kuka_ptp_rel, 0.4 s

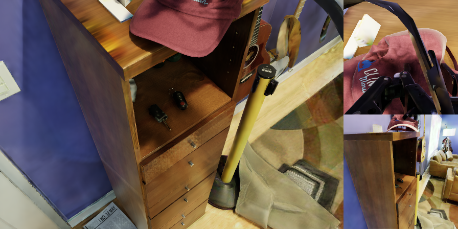R joints -17 -3 3 -68 27 111 151, 645 -62 454, 73 24 -64, 27 -96 -5, 43. Camera 220 293 764, 48 -30 -83, -53 -85 1

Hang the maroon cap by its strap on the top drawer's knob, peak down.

PTP_REL {A1 0.04, A2 -0.63, A3 0.14, A4 -1.29, A5 0.06, A6 1.13, A7 -0.20}
GRIP(1.4)
